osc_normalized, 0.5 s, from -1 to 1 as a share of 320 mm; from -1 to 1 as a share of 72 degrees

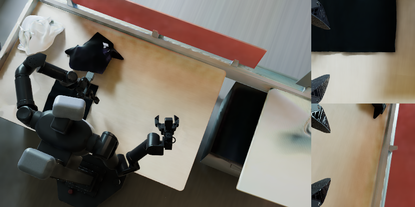R 368 -444 217, 73 32 -60, 38 -92 -3, 92. L 295 87 45, -12 -11 -99, 7 -99 10, 92. Camera -156 -583 2409, 25 10 -96, 38 -93 0

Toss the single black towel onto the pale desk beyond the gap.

[0.000, 0.000, 0.000, 0.000, 0.000, 0.000, -1.00, 0.156, 0.625, 0.124, 0.274, -0.036, -0.016, -0.99]
